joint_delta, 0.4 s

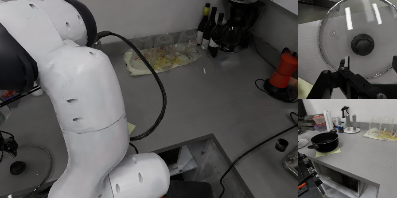R joints 21 17 43 -136 -24 146 73, 201 462 145, 0 -1 -100, -18 98 -1, 71. Camera -176 -84 874, 69 2 -73, 3 -100 0

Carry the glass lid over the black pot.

R569589408517393559576501
